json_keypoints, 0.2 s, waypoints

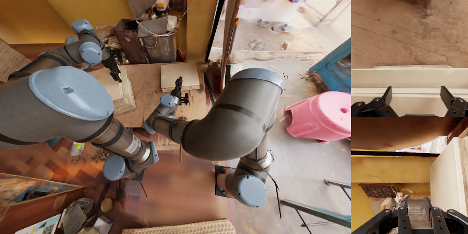R 616 61 153, 99 -13 0, 0 0 -100, 33. L 551 483 210, 0 0 -100, -90 -44 0, 88. Camera 72 -21 765, 37 12 -92, 14 -99 -7
{"right": {"points": [497.3, 77.3, 153.5, 616.3, 61.4, 179.4, 616.1, 61.3, 126.6]}, "left": {"points": [551.3, 482.7, 330.1, 503.1, 459.2, 210.0, 599.9, 506.2, 210.1]}}

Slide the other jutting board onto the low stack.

{"right": {"points": [500.0, 81.4, 153.6, 619.4, 68.6, 179.7, 619.2, 68.6, 126.6]}, "left": {"points": [551.4, 482.7, 330.1, 503.1, 459.3, 210.0, 599.9, 506.2, 210.1]}}
